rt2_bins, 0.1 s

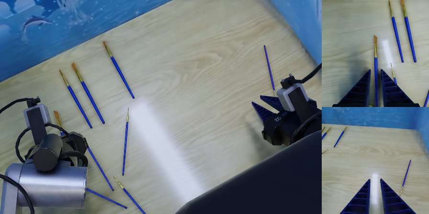R 267 -279 111, 81 12 -57, 14 -99 -1, 23. L 414 144 42, 51 -7 -86, -14 -99 0, 23. Camera 149 30 874, 26 -14 -95, -48 -88 0

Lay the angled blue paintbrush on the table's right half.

0 128 128 128 128 128 128 201 128 128 126 128 128 128 201
